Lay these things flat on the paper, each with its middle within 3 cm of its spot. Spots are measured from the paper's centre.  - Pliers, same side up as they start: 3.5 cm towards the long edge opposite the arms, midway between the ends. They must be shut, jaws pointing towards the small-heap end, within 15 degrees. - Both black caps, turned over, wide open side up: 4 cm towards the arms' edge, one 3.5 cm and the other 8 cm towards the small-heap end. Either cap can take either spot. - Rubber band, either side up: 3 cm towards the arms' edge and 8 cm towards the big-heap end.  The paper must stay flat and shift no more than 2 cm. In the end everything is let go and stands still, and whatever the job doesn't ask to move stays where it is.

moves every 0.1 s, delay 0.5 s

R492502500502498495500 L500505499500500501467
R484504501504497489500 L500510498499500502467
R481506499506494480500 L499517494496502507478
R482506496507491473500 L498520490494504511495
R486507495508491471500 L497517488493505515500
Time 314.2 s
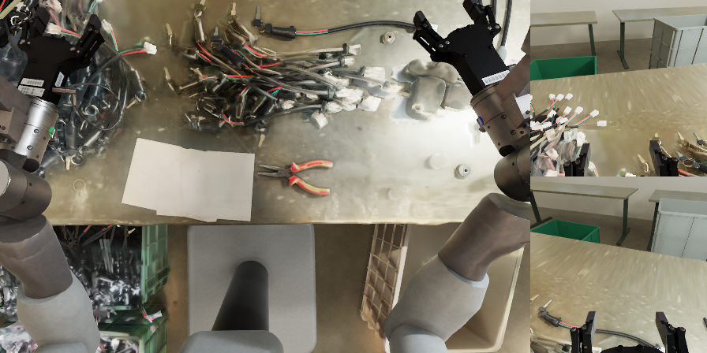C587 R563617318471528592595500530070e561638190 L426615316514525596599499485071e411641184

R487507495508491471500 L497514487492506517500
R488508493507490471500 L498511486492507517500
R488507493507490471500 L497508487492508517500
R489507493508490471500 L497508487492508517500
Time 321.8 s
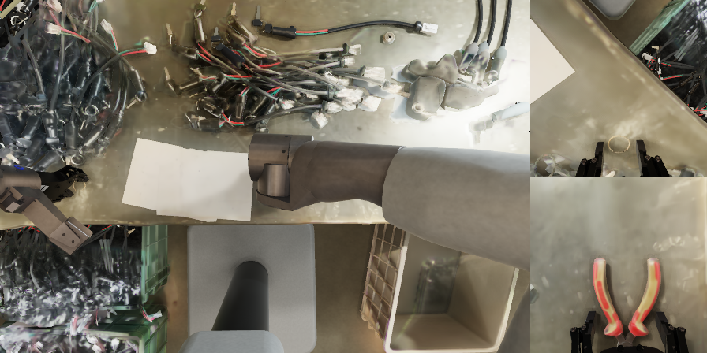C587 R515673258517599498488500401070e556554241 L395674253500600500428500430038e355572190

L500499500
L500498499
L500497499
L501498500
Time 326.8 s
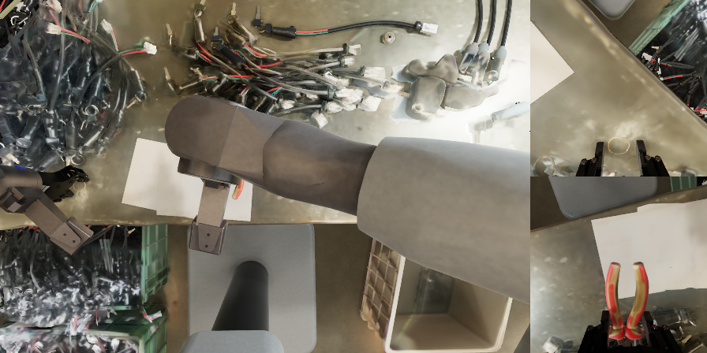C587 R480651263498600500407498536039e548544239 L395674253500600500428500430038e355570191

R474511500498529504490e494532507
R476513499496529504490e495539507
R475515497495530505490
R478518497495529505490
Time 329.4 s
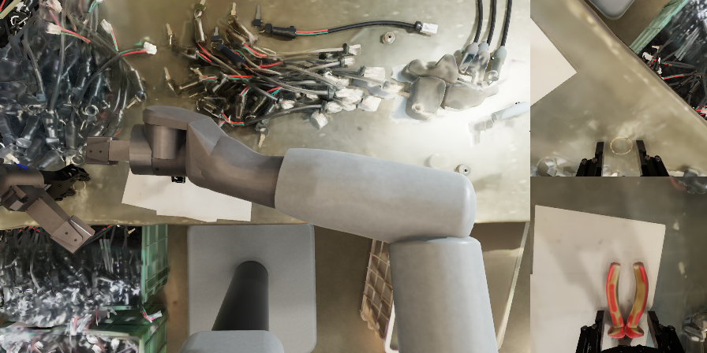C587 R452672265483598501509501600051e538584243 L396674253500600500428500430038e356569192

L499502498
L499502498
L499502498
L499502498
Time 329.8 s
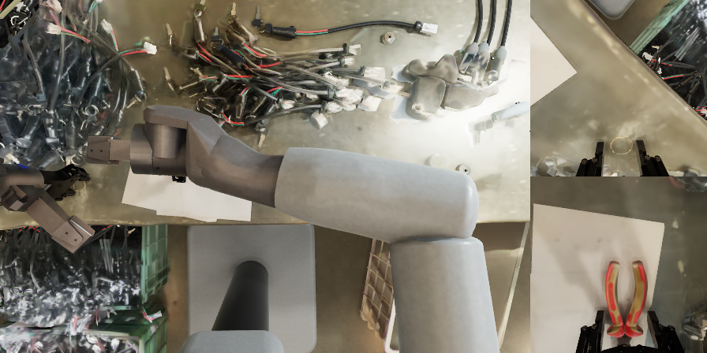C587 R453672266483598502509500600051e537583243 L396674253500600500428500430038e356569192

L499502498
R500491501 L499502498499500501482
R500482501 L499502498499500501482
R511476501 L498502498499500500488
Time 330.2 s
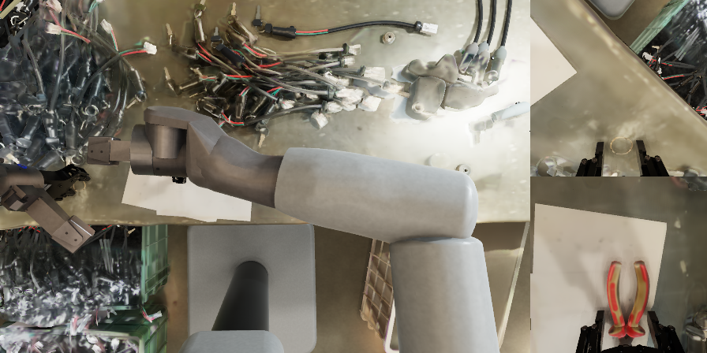C587 R453672265483598502509500600051e537582244 L396674253500600500428500430038e356569193

R522475501 L498501499499500500495
R543478502500500499500e538468502 L498501499500499500495
R558480502500499498500e548462498 L499501499500499501495
R570484507502499496500 L499501499500500501505
R570487504 L499501499
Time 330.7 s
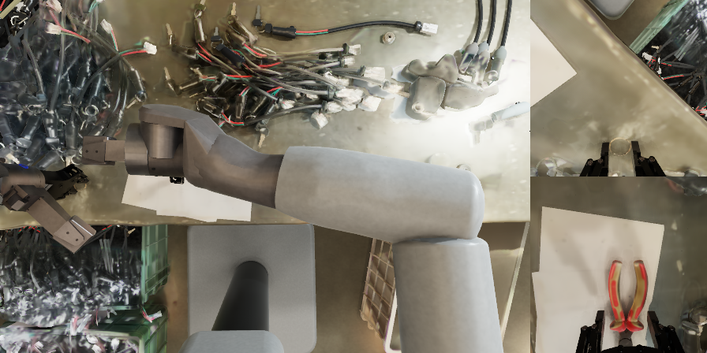C587 R454666265483598502509500600051e541579244 L396674253499600500428499431025e356569193

R570490502500500498500 L499501498
R570491502500500497500e549472477 L499501498
R569493502e546474474 L499501499
R570494503501500497500 L499501499
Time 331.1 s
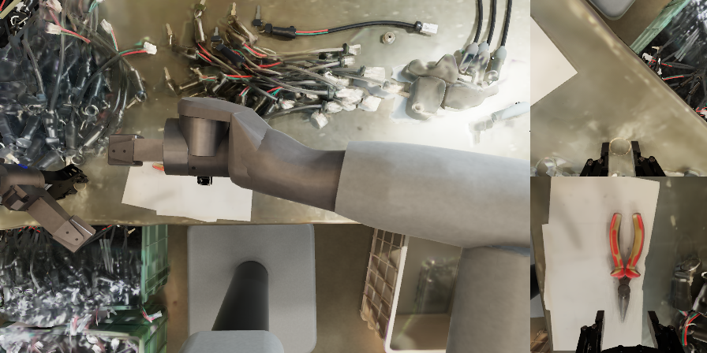C587 R474659265485599501507500600051e557568242 L396674253499600500429499430025e356569193

R571495502 L499501498
R570496501500500498500 L499501498
R570497501500500497500
R569498501e540509459
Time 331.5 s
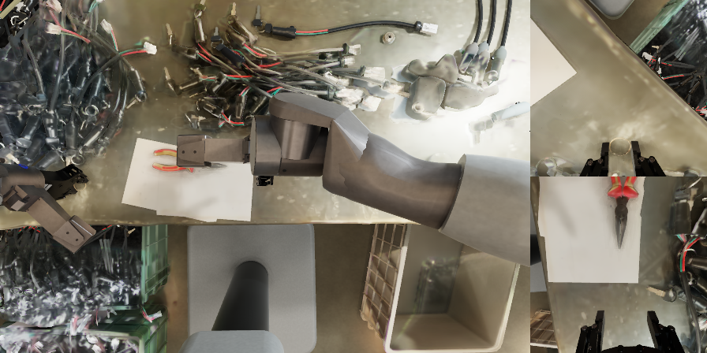C587 R502656264488599501506500600051e577559233 L396674253499600500428499430025e356569193

R568499501500501498500e539519457 L499492499
R567502499499501499500 L499482499
R567503500 L510471502500502499500
R569503501500502498500e523522459 L520465504501504499500
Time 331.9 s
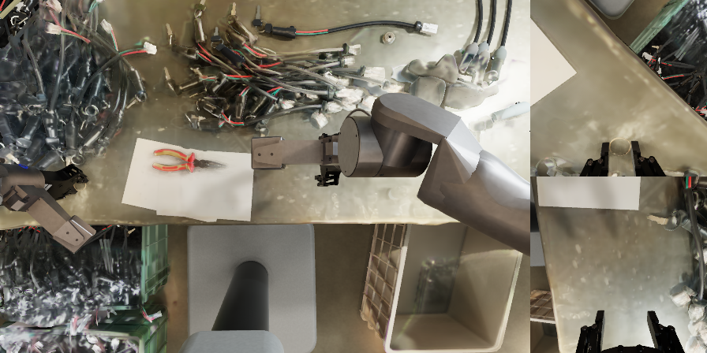C587 R534654264492600501503499600051e595555217 L396674253499600500428499430025e356569192

R569505501500502497500e519526462 L542469504502508499500
R567509499 L560476503503512499500
R567513498500501499500 L568491501502515499500
R567514499500501498500 L568503500501514499500
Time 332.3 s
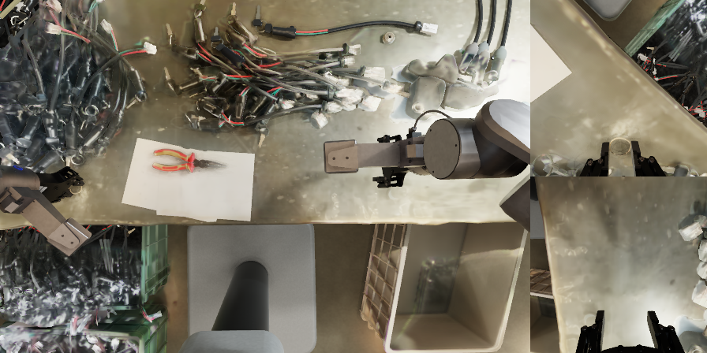C587 R558655263494600500501500600051e605559203 L396669252499600497428497431025e356568192

R555516498 L555517498500511499500
R545518498499501498500 L541525498500509500500
R529518497 L522524499500504500500e518500527
R518516498e500507501 L510520499e512499517
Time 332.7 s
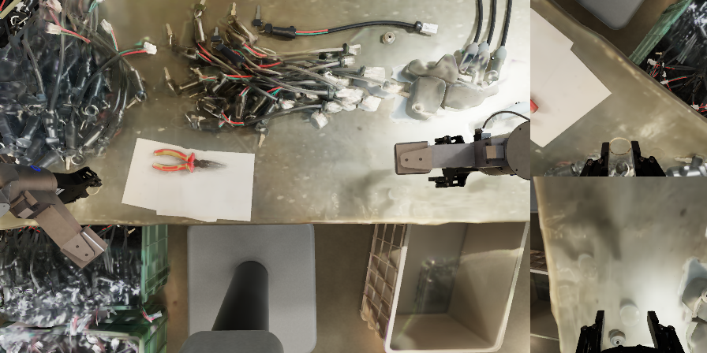C587 R585658263497600501500499600051e611566190 L416661252500600500419500441025e360566200

R508512498e500507501 L501512501
R504510497 L501507501
R503506497 L501503500
R502502499
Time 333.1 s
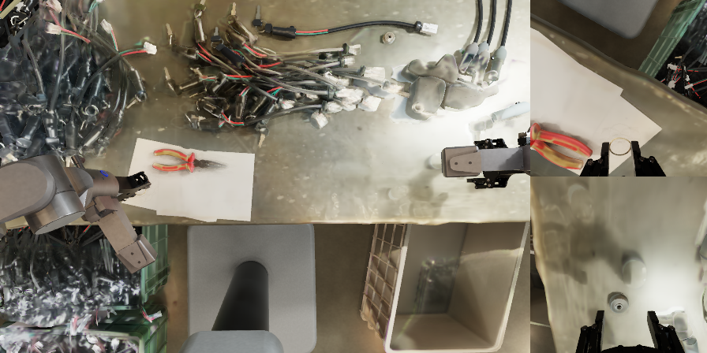C587 R603664262499600501500499600051e612568187 L434669251501600500413501451025e367566214

hold
hold
hold
hold
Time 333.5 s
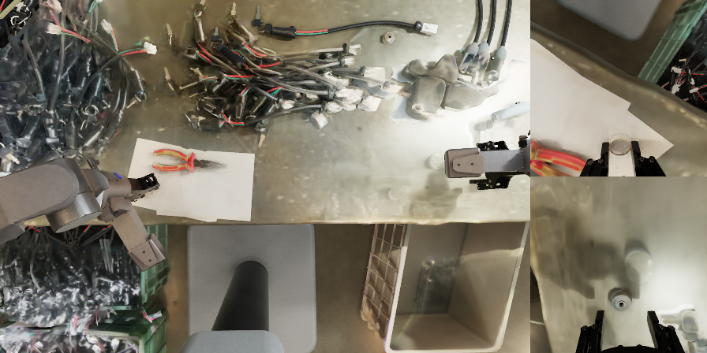C587 R605667262500600500500500600051e612570187 L434673250501600500413501450025e370566217

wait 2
R498502499500500500495 L500500501500501500514
R496504498500500500495 L500500501500500500514
R496503498 L500500501500500500510
R496504498
R497506498
R497505497
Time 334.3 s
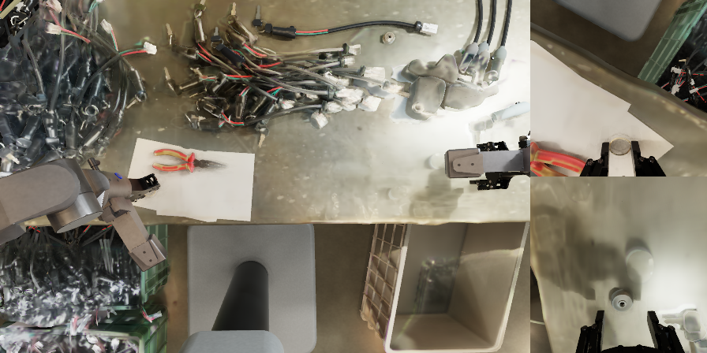C587 R605668262500600500501500600048e612570187 L434673251501600500413501451033e370566217

R498506497
R498507499
R499506498
R500506498
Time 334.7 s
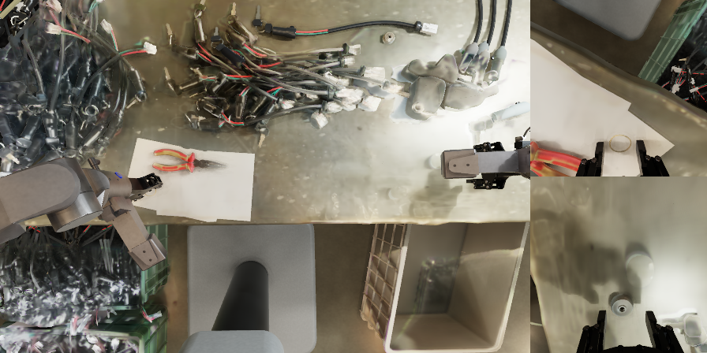C587 R604669261500600501501499600046e612570188 L434673251500600500413500451038e370566217

R500507499
R500505499
R501502499
hold
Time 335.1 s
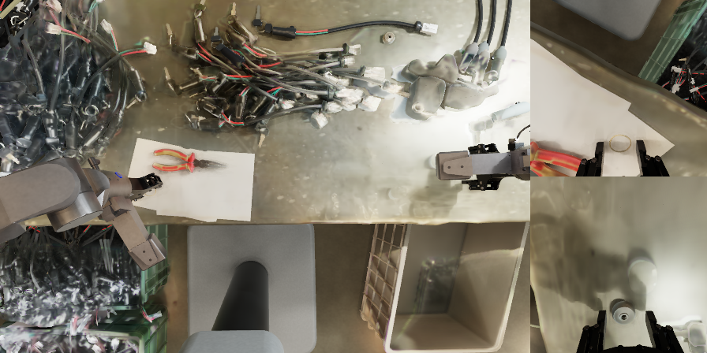C587 R603672261500600500500500600046e612570189 L434673251500600500413500451038e370566217

hold
hold
hold
R500501499500500500474 L500495500500500500511
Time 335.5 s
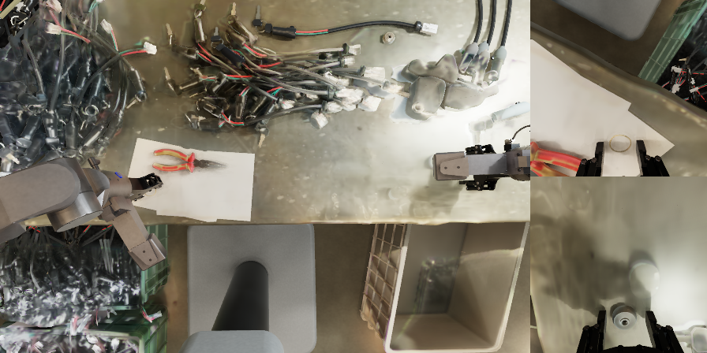C587 R603673261500600500501500600046e612570189 L434673251500600500413500451038e370566217

R500500499500500500474 L500489500500500500511
R500500499500500500483 L501480500501500499507
R500500500500500500493 L502473501501500498500
R500500500500500500493 L508469502501500490500
R500500500500500500493 L513467504501500482500
R500492500 L518470504501499479500
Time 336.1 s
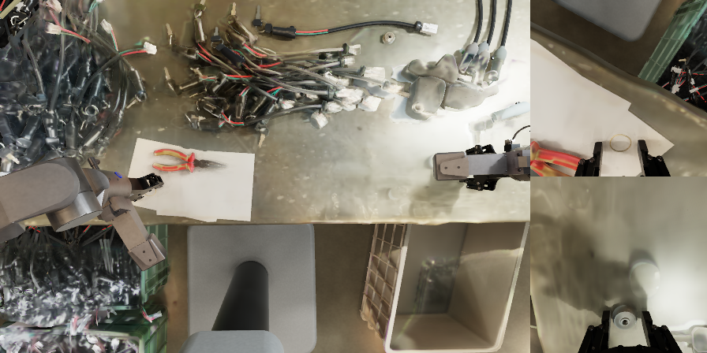C587 R603673261500600500501500600028e612570189 L434671251501600500413500451048e369565216

R500484500 L522474505501499478500
R492475502501502503490 L527479504501500478500
R484470502501503506490 L528483505501499478500
R466469500500505516490 L529488503500499478500
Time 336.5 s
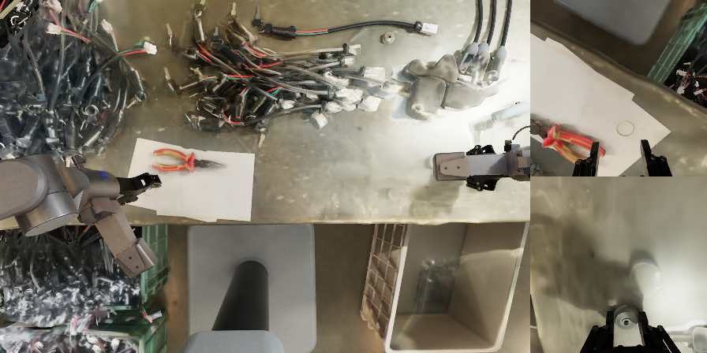C587 R603673261500600500501500600028e612570188 L438660250515599499414513451049e365563210

R452471499500508525490 L529491503500499478500
R447475498499509527490 L530493503500500478500
R444479496497509528490 L531495502499500479500
R442483494496508528490 L532497502499500479500
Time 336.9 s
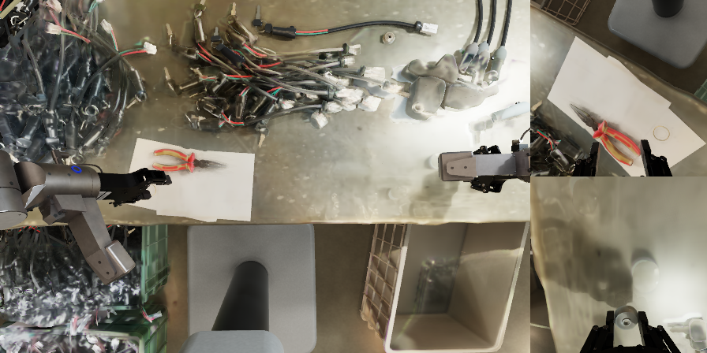C587 R598664259492600499504502600028e612570185 L452649252550586500424544452049e360566202

R443487494495508527490 L532498501500500479500
R442490492493507528490 L532500500499500479500
R441491492492506528490 L533501500499500478500
R442494492491505527490 L533502500499500478500
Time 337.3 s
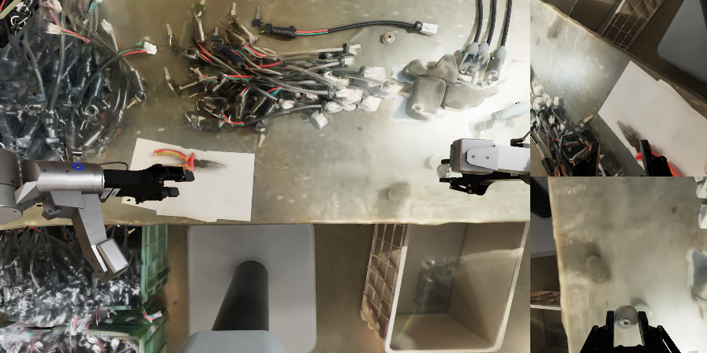C587 R574653259452588501516508598028e613571182 L466645254576565500443566451049e360571203

R442495491491504527490 L533503500499501479500
R441497491490504527490e493516524 L533503500499501480500e521540516
R441498491489503527490e489523528 L532503500499500480500e523543513
R443500490489501527490 L529503500499499484500
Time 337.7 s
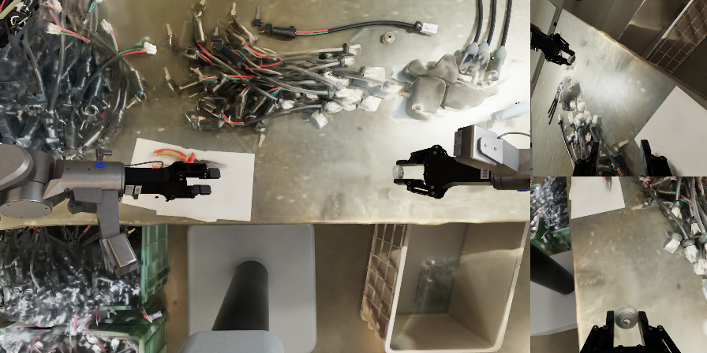C587 R552648258423564502520521596028e612572185 L478642254592540500465580452049e364578209

R446501490489500524490 L527504499499500489500
R455502493492500516490 L522502499500501494500
R463502494495499510490 L517502499
R474500498498500505490 L512501501
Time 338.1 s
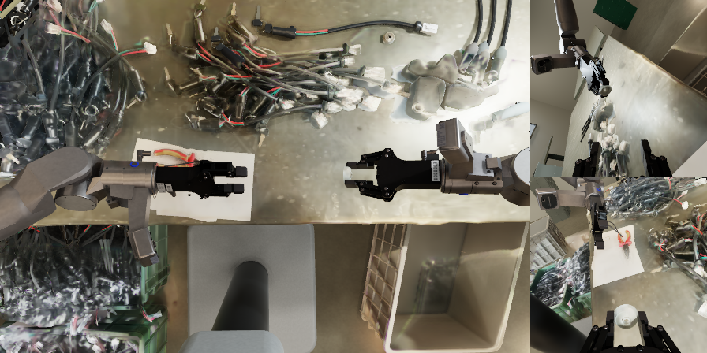C587 R524643257403522502512541591028e609577196 L493641255600507499493587451049e373592216

R481500498e496509503 L509501500
R488499499e498507500 L506502500
R491499499 L505502499
R495500500 L503502500
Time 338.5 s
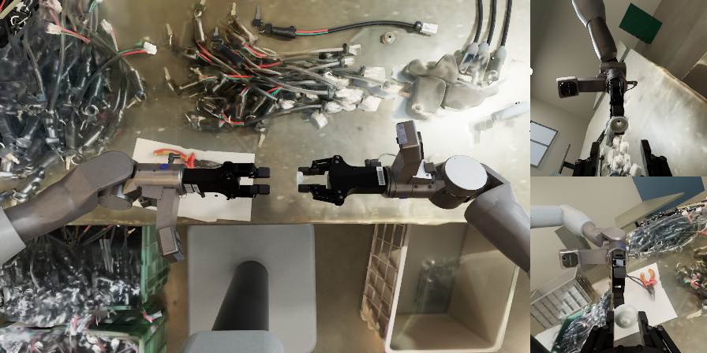C587 R507643255400501501502550586028e604584205 L501642254600499499500587450049e379599219

R498499500
hold
hold
hold
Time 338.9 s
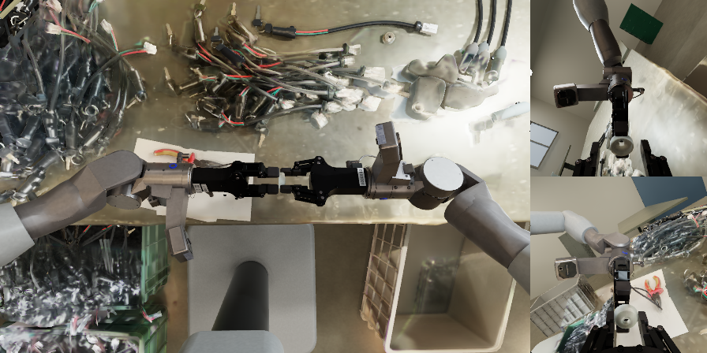C587 R503643255400500502502550586028e603587206 L504642255600499499500587451049e381600220

hold
L500500500500499500472
L500500500500499500472
L500499499499500500482
L500499499500500500494
L500500499500500500494
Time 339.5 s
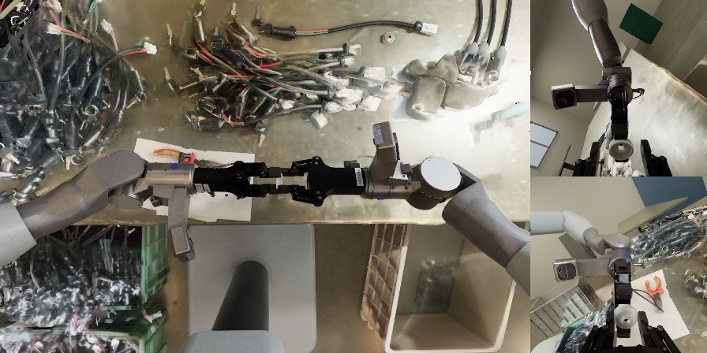C587 R503643255400500502501550586028e603587206 L504642254600500498500587450049e381600220

L500500500500500500494
R500501500500500500516 L500500500500500500504
R500501500500500500516 L499500500
R508500500500500500512 L492500500
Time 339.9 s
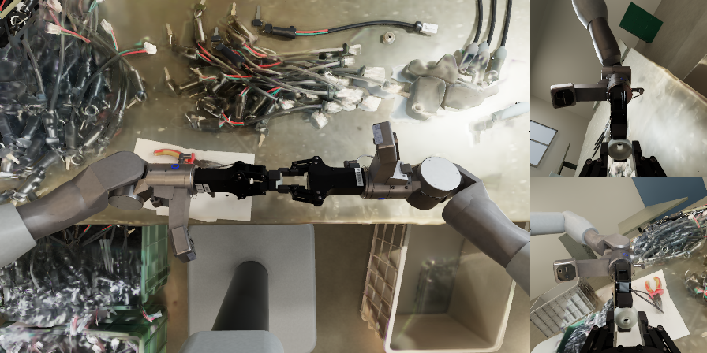C587 R503643255400500501501550586028e603587206 L504642255600500499500587450028e381600220

R516500501 L484500499
R527501509499501496500 L473502499497500507500
R533502516497501493500 L466504498495500515500
R539501532493505484500 L468503497494499521500
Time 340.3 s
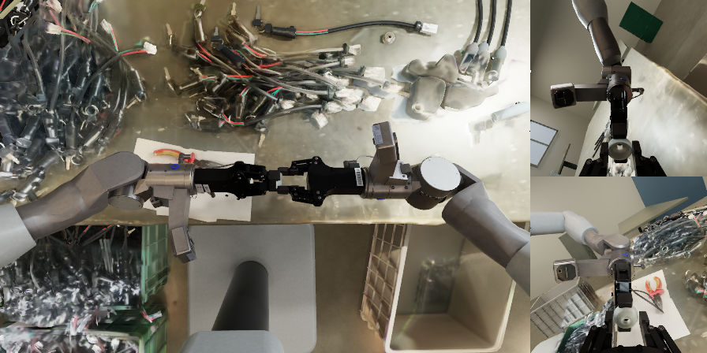C587 R502643255400500501501550586040e603587206 L504642255600500499500587450028e380599220

R541502543490508476500 L473503496493498525500
R540498552491510475500 L476503494493498526500
R538498555491511475500 L477503494493497526500
R536499556492513475500e498491505 L478505493493496526500
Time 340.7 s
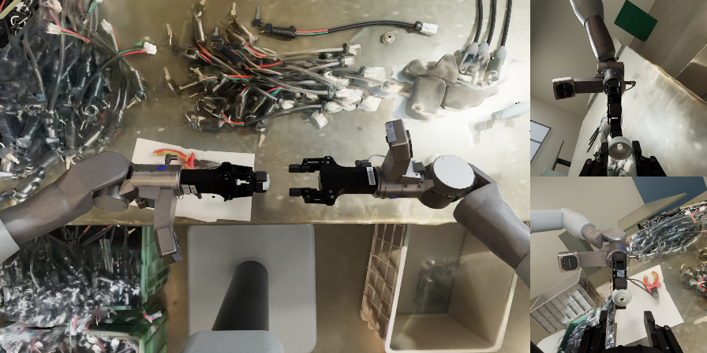C587 R512643257400505501503553585042e605584204 L494644254599510499491584446028e374593217

R533498557493514475500e494494512 L479506493494496526500e494484493
R531500556494515477500 L480508493494496526500e498488498
R530502557495516477500 L482507494494495525500
R529503557496518477500 L483509493495494525500
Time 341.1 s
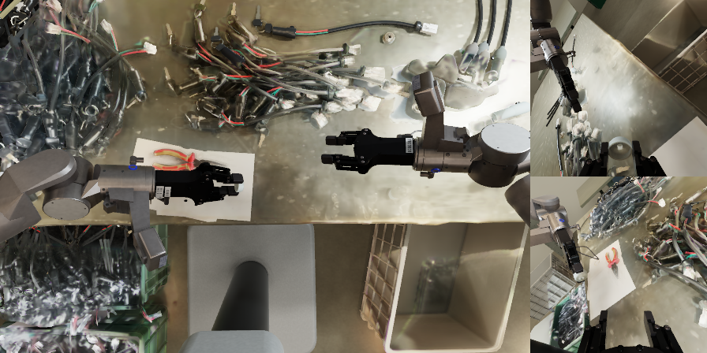C587 R529647274409541509535561571042e606577203 L483647252588547500463568437028e366580212

R527504557498519478500 L484511493496494525500
R527508556499520479500e476505530 L485514492496494526500
R526511555500520479500e470509532 L486517492497493527500
R522516550502520482500 L489519493498493526500
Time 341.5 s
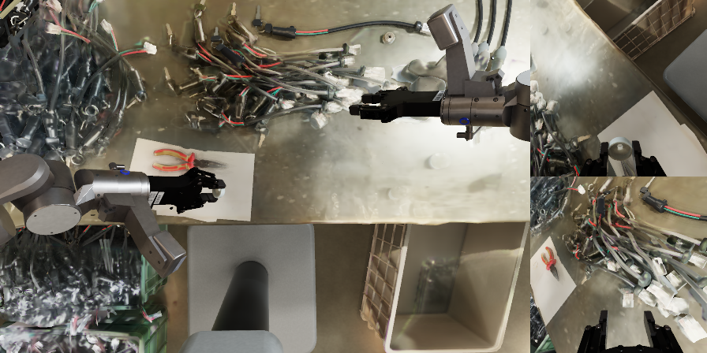C587 R546650299438575522574547548042e602574211 L473653249559581500445540426028e366572213

R520520545503519483500 L490521493498494525500
R515522534502515487500 L492523496498495519500
R509522525502511490500 L495524497499497512500e524512517
R506520515502507494500 L496521497499498506500e510514507
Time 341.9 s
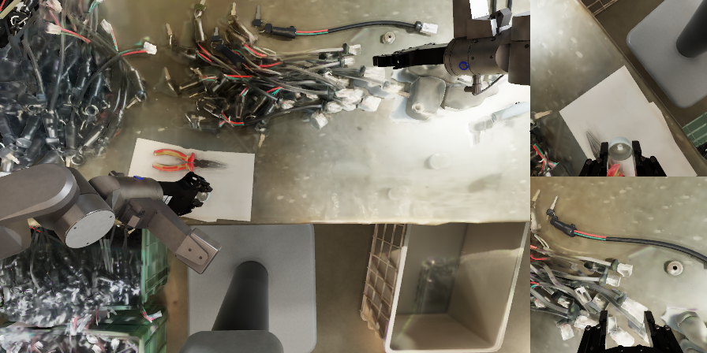C587 R558654319470589533594523524042e594574221 L466659248529596501444517419028e374568221

R501517507501503498500 L499516496
R501512503 L499511499
R501508501 L498508499
R500504501 L499505500
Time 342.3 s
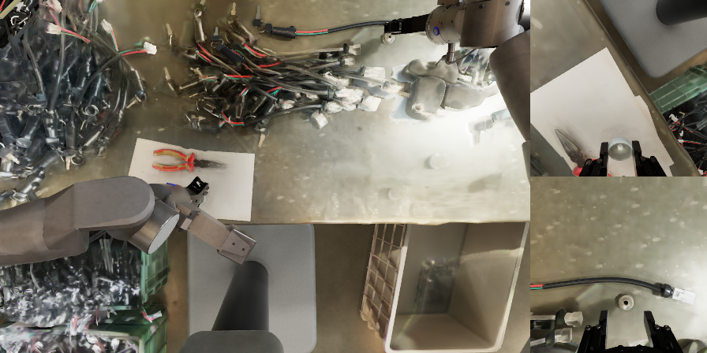C587 R566662335498592540600501501042e582579231 L462668246501600501448501415028e387568232

L500502501
L500502500
hold
hold
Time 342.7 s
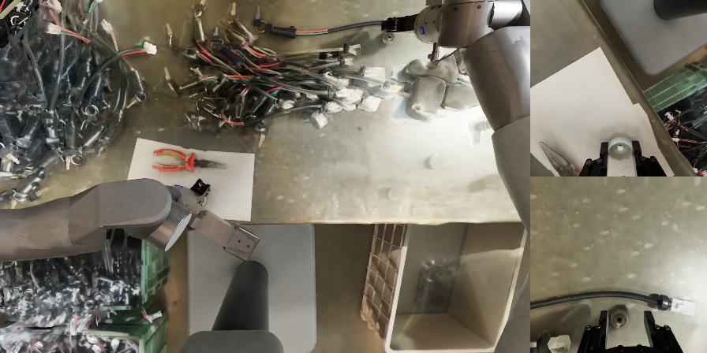C587 R566666336500591541600500499042e578582234 L462672245500600500448500415028e389571233

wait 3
R498501498 L499502500500500500514
R497502495 L499501500500500500514
R497502495 L499501500500500500510
R498504497
R498505498
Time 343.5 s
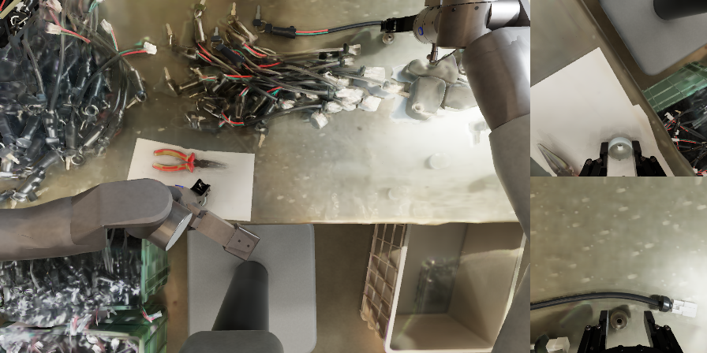C587 R566667336500591541600500499042e577582234 L462672245500600500448500415028e389571233

R498505497
R499505498
R500506499
R500505499
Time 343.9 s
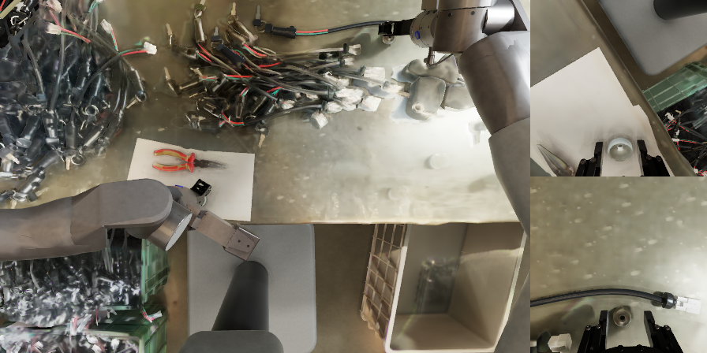C587 R565668335500591541600500500042e578583233 L462672245500600500448500415040e389571233

R499506500
R500507500
R500506499
R500503499
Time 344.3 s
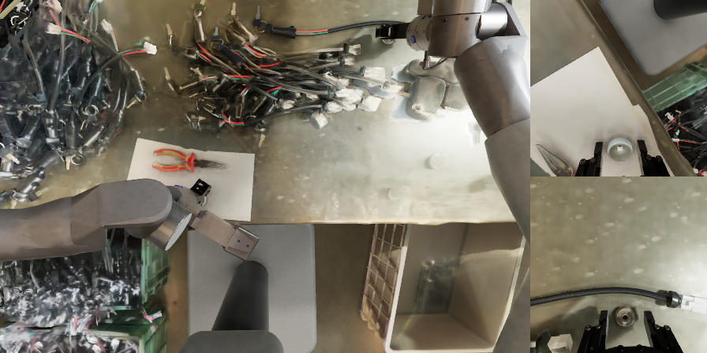C587 R565670334500591541600500499042e578584233 L462672245500600500448500415041e389571233

hold
hold
hold
R500499500500501500472 L500494500
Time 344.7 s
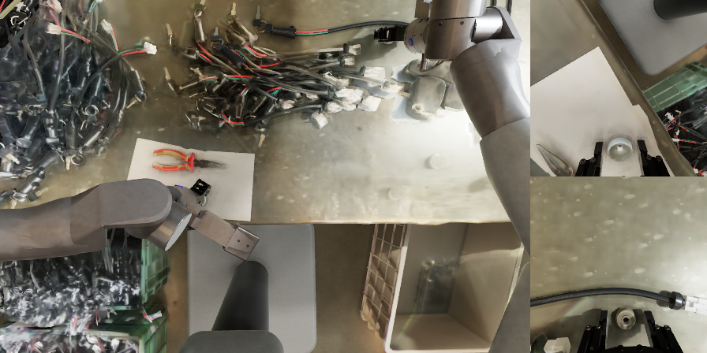C587 R565673334500591541600500499042e578585233 L462672245500600500448500415041e389571233

R500499500500501500472 L500488500
R499499500500500500482 L502475501501500496500
R500500500500500500493 L503466502502499491500
R500500500500500500493 L505466505503498483500
R500500500500500500493 L506469506504498478500
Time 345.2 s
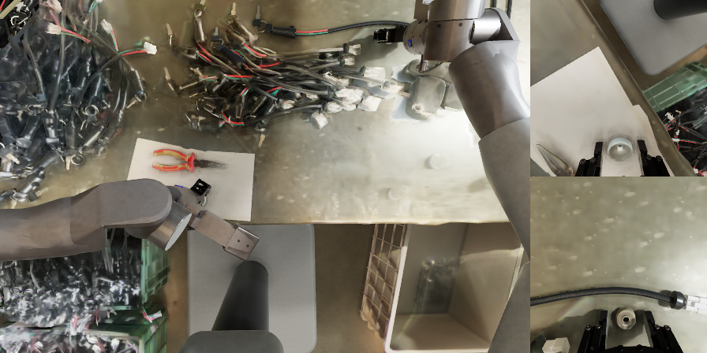C587 R565673334500591541600500499033e578585233 L462672245500600500448500415041e388570232

R500491500 L506473507504497476500
R500482500 L508475507503497476500
R498468495500498505490 L510477509502497476500
R495460489500496510490 L512479511502497476500
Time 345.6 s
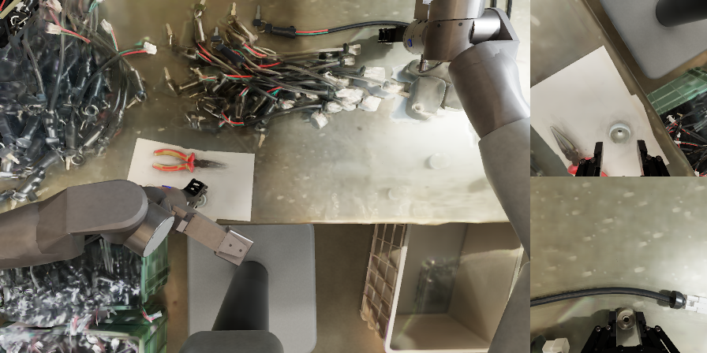C587 R565673334500591541600500499023e578584233 L463660246518598503450511414041e377569224

R488458472501493519490 L513482513502497476500
R480459457501490527490 L514485514502497476500
R478467446501489529490 L516488514502497477500
R476473444502489529490 L517490513501497477500
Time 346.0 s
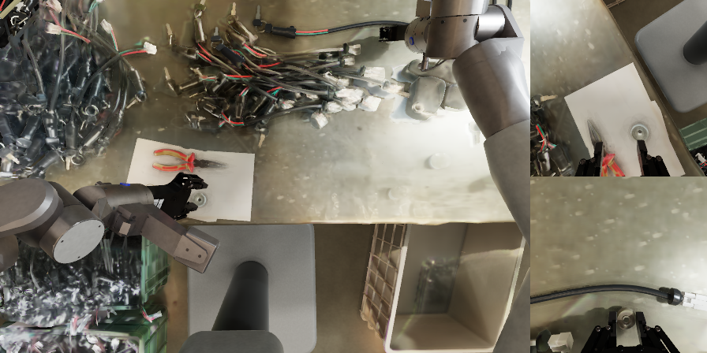C587 R563667333497592540600503501023e582582230 L467651249547588507458529414041e365571211

R473480442503489530490 L519491512501498476500e502521499
R473485441503490529490 L519494512501498477500e505524504
R470489440503490529490e518510461 L521496511500498477500
R467491441503491529490e512511468 L522496510500499476500
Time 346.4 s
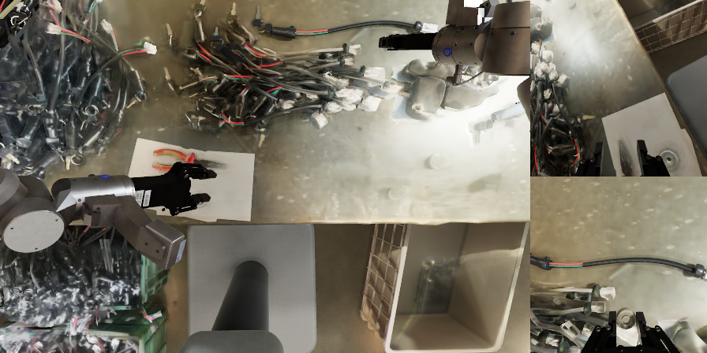C587 R554651317460583538592537514023e597578216 L475643254575565511474544414041e360576203

R464495442503492530490 L523497510501500476500
R461496444504492530490 L524499509501500477500
R457497449504492529490 L525499508500500479500
R455498455504493528490 L525499507500500482500
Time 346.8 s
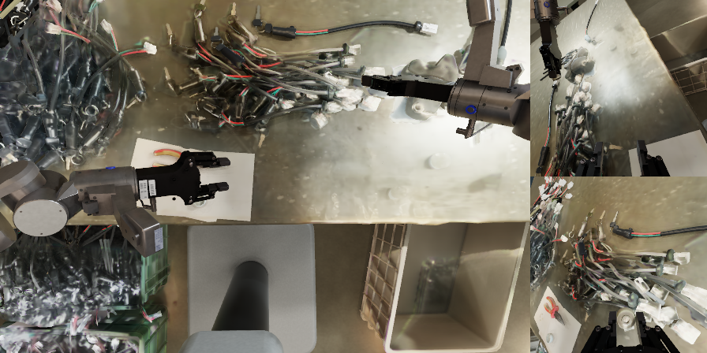C587 R540642295423554534563571532022e607579200 L483638259593535514493551414041e363585204

R456499468503495521490 L523499506500500489500
R460500478501497514490 L521500505500500495500e516518506
R470497489501498508490 L515498504e510511503
R478499495 L511498503
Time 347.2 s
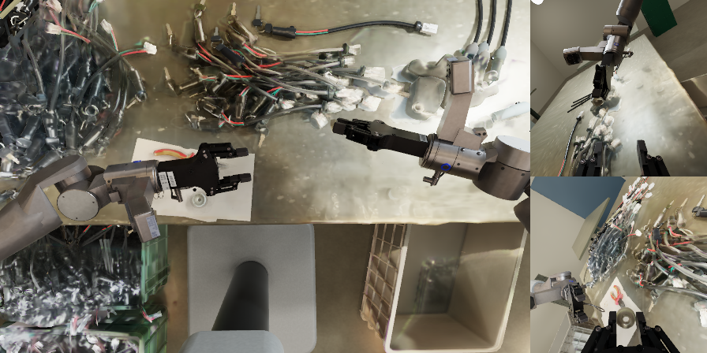C587 R523636274404511527523586546022e609584193 L493636262599501514511551415041e370596210

R487499500e498507500 L508498503
R490498500e499506498 L506498502
R495500500 L503498502
R498501499 L502498502
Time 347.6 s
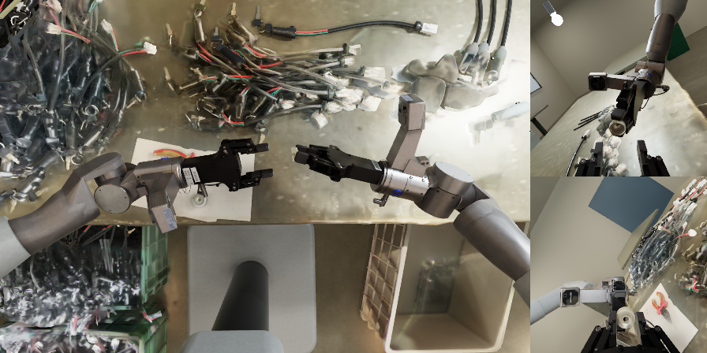C587 R507635265403488522500586550022e606592197 L501636264599491514516549415041e377604214

L501498502
L501498502
L501498502
L500498502
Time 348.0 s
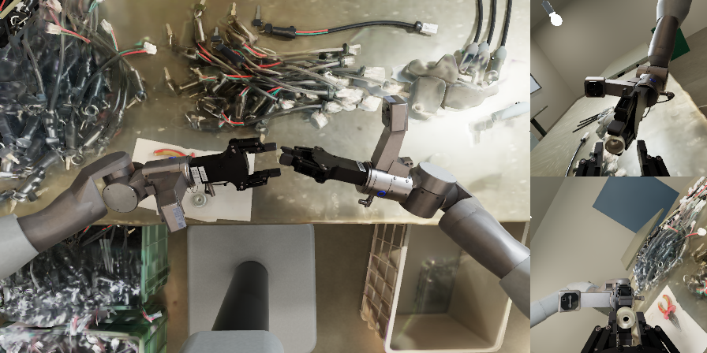C587 R503635265403487522500586550022e604594198 L503636264599491513516549414041e379605215

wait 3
L502499503500500500475
L504498505500500500475
L504498503500500500484
L502498500500500500493
L502498500500500500493
L501498499500500500493
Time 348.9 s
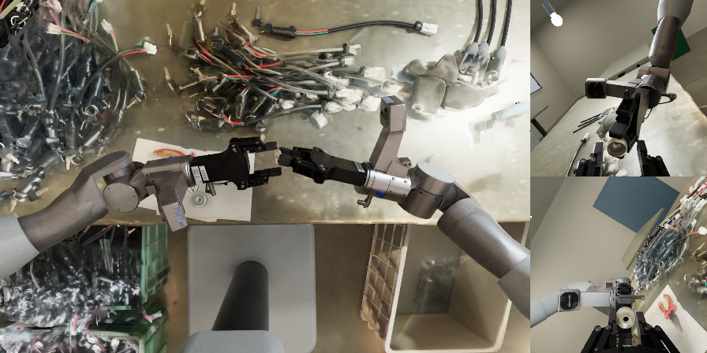C587 R503635265403487522500586550022e604594198 L503635265599491514517549415032e379605215

L501498499
L501498499
L501498499
L501498499
